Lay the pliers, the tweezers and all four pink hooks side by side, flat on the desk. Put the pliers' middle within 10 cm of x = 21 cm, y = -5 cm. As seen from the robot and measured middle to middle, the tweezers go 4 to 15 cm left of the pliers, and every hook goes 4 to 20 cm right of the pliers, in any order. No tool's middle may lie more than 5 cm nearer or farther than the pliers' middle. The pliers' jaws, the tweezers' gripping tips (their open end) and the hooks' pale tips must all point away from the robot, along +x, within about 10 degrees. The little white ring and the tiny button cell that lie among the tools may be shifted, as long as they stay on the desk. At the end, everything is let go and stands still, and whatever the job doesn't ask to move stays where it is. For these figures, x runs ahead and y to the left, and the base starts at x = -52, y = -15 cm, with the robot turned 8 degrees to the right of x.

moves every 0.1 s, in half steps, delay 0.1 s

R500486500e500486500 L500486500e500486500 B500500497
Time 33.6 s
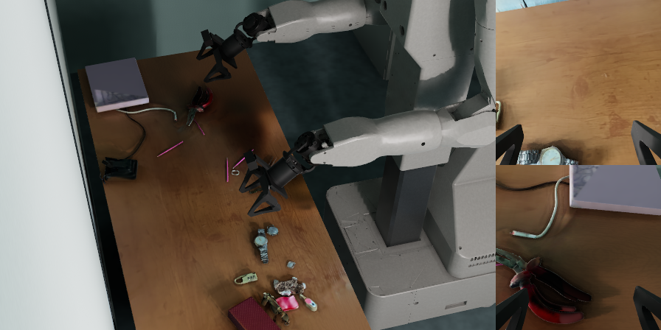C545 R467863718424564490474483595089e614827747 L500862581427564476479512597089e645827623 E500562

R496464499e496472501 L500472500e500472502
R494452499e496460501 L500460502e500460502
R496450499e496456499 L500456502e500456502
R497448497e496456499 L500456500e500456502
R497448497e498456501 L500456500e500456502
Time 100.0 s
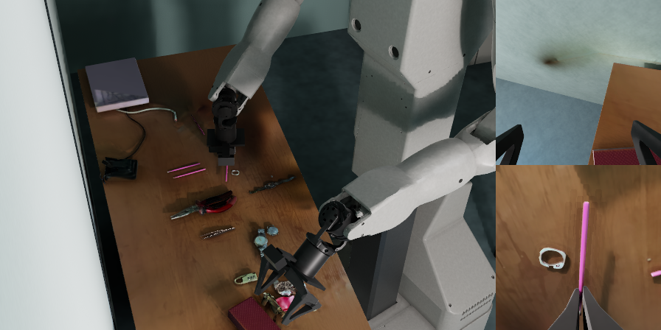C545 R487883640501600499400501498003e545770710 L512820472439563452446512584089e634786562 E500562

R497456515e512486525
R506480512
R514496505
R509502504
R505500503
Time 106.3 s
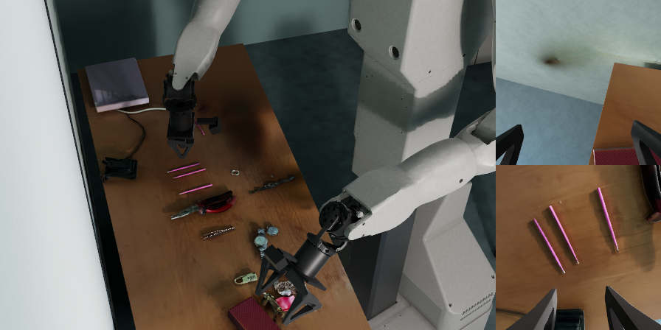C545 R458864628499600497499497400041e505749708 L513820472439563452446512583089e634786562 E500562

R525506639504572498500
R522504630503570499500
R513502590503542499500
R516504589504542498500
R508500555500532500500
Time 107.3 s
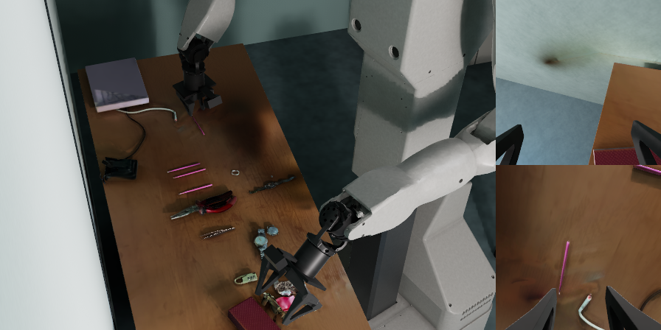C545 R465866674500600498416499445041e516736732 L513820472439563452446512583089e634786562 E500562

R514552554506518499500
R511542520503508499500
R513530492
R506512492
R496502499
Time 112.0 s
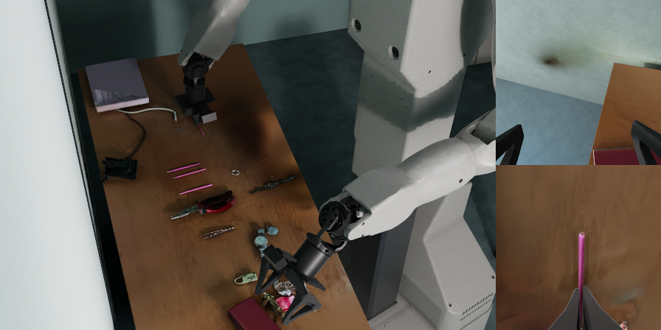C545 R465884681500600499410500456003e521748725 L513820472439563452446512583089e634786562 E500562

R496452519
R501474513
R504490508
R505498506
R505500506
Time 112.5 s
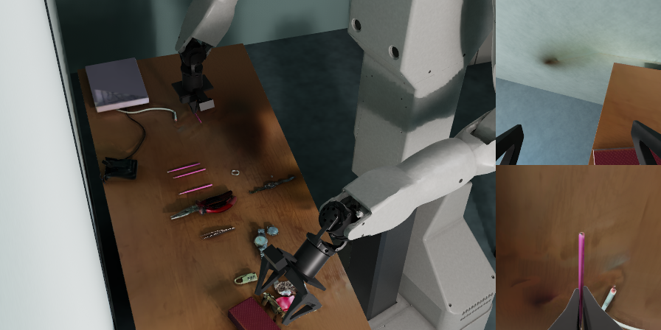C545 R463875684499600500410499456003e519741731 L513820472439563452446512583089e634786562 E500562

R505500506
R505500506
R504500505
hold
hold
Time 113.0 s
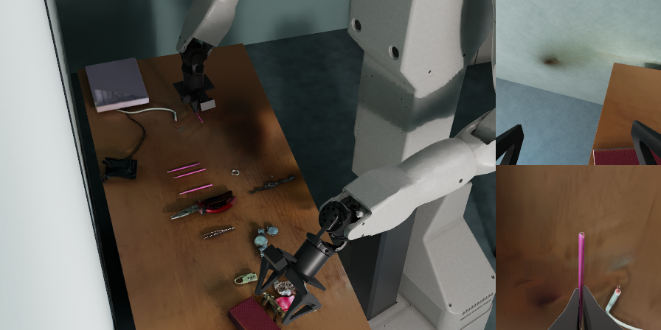C545 R463876684500600500410500457003e519741731 L513820472439563452446512583089e634786562 E500562

hold
R500498493500494500498
R499498484500490500498
R495496448500466500498
R493496415499442502498
R488494370494426501498
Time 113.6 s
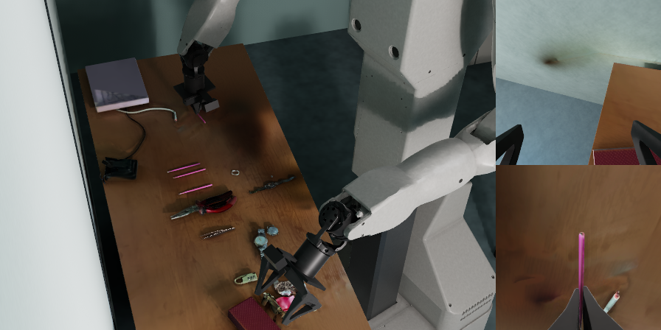C545 R464876684501600503415502448003e519741730 L513820472439563452446512583089e634786562 E500562

R484492355493420500498
R481490397494450501498
R481490397496446502498
R491494387499424502498
R490494367499412502498
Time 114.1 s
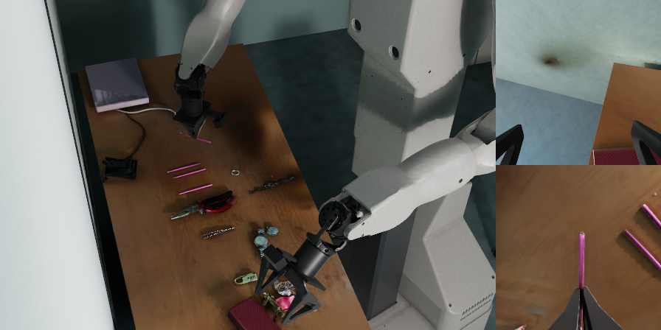C545 R464876656501600502465502406003e512748718 L513820472439563452446512583089e634786562 E500562

R483490342494414501498
R483506352493424500498
R480522374494434501498
R485534427499460502498
R490536454500480500498
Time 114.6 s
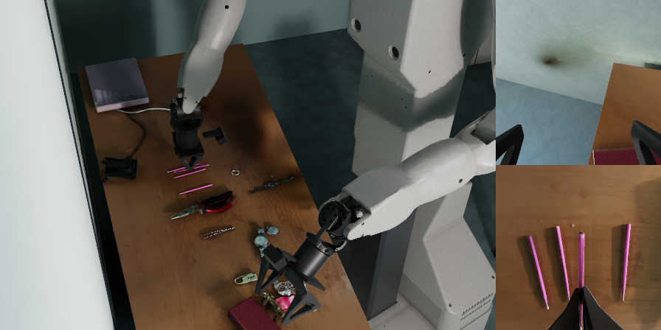C545 R462880627500600500532500405003e505755699 L512820472439563452446512584089e634786562 E500562

R500530483500492500498
R497520498
R494510501
R494506501
hold
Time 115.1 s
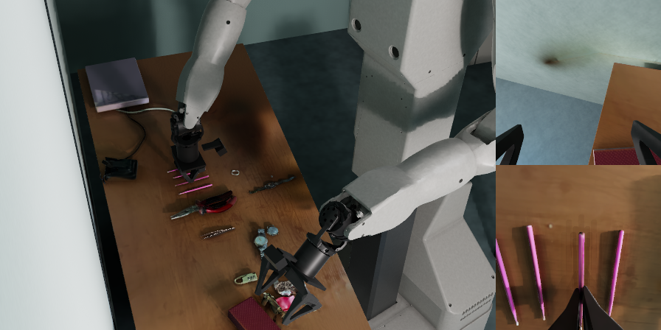C545 R462886624501600500537500407003e504759692 L513820472439563452446512583089e634786562 E500562

R498498496
R499498494
R501498496
R501498496500500500522
R498498499500500500522
R501498498500500500516
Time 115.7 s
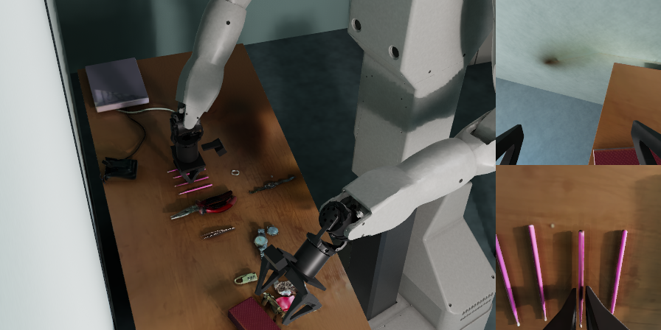C545 R462886624501600500537500407014e504759692 L513820472439563452446512583089e634786562 E500562

hold
hold
hold
R497486505
R492476512
R497442505
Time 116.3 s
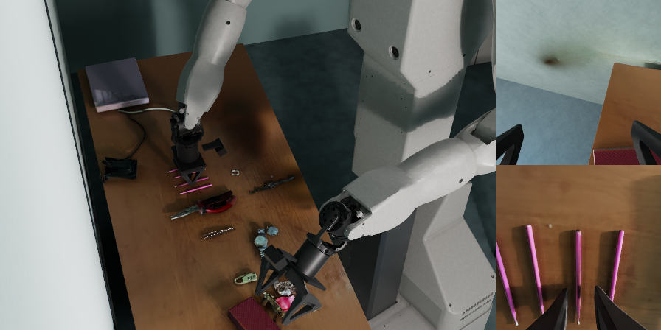C545 R463886623500600500538500407023e504758693 L513820472439563452446512583089e634786562 E500562

R494412508
R507394486
R526394467
R542396444498498499540
R551400430497498498540
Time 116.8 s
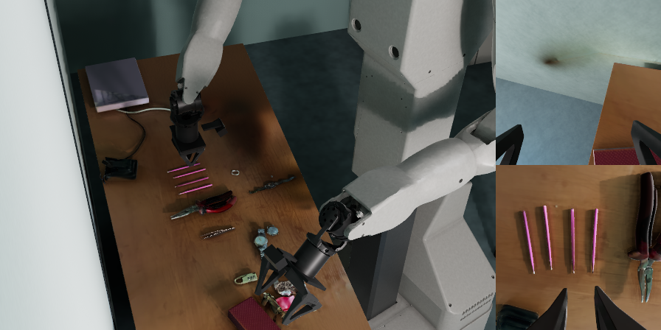C545 R464863619499600502537502407030e501750702 L513820472439563452446512583089e634786562 E500562

R535428449498498499540
R519456472497500501534
R500480493501502503522
R498494503502500501509
R497498505
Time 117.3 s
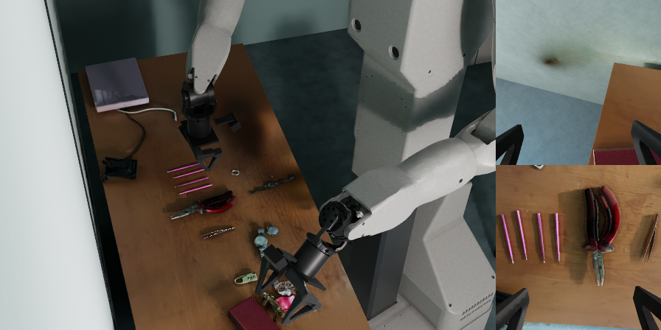C545 R472851609500600500538500408089e500749703 L513820472439563452446512583089e634786562 E500562

R496496502
R496496502
R496496502
R496496502
hold
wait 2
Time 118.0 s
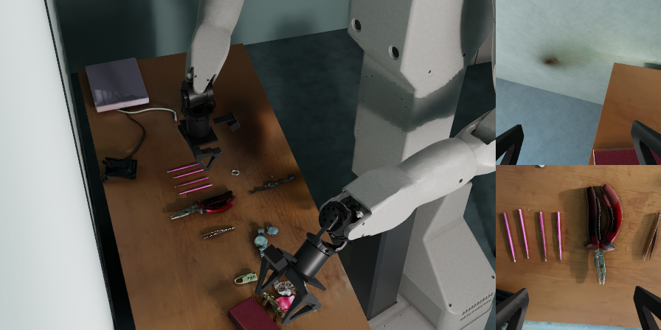C545 R472851610500600500538500407089e500749703 L513820472439563452446512583089e634786562 E500562

hold
hold
hold
hold
hold
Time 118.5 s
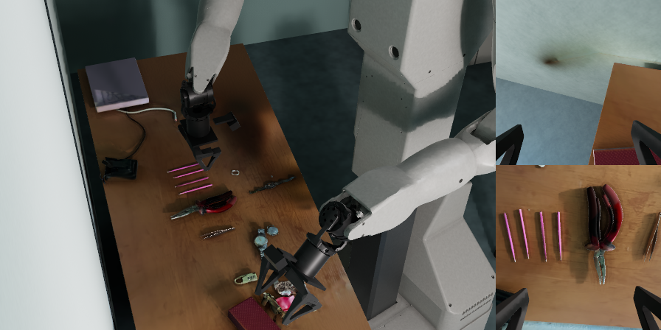C545 R471851610500600501538501407089e500749703 L513820472439563452446512583089e634786562 E500562

hold
hold
hold
hold
hold
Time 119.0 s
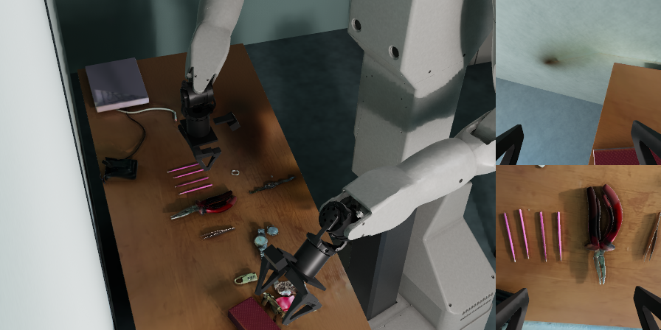C545 R472851610500600501538501407089e500749703 L513820472439563452446512583089e634786562 E500562

done
